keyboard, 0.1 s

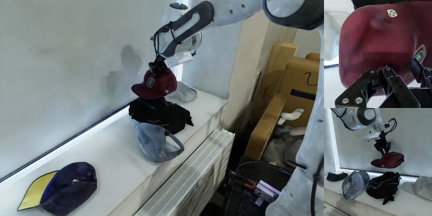R -17 401 894, -22 92 31, -80 2 -61, 35. Camera 661, 0 55 83, 100 0 0

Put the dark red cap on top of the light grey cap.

> d4 f1 w8 x35
